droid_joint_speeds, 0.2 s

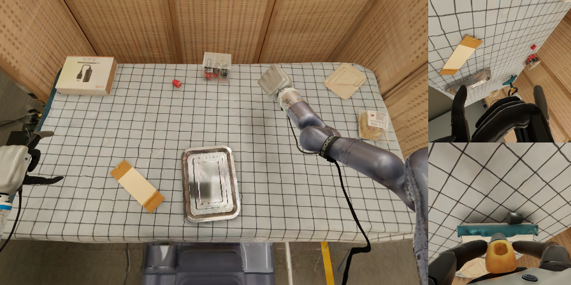R joints 60 -92 24 -51 -48 25 -73, 623 -197 129, 31 -31 -90, 77 64 5, 27, tips -2 96 115, -16 121 140, -25 79 102, -36 78 79, -53 79 71. L joints -5 -65 -4 -93 84 86 6, 319 424 199, 47 -66 -58, 86 19 48, 101, tips 44 65 135, 55 155 135, 54 77 86, 61 79 67, 72 81 52. Camera 153 11 732, 40 0 -92, 4 -100 2

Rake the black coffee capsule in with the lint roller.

[-0.33, 0.25, 0.00, -0.70, -0.98, 0.08, 0.44, 0.88, 0.000, 0.000, 0.000, 0.000, 0.000, 0.000, 0.000, 0.000, 0.000, 0.000, 0.000, 0.000, 0.000, 0.000, 0.000, 0.00, 0.00, 0.00, 0.00, 0.00, 0.00, 0.00, 0.00, 0.000, 0.000, 0.000, 0.000, 0.000, 0.000, 0.000, 0.000, 0.000, 0.000, 0.000, 0.000, 0.000, 0.000, 0.000]
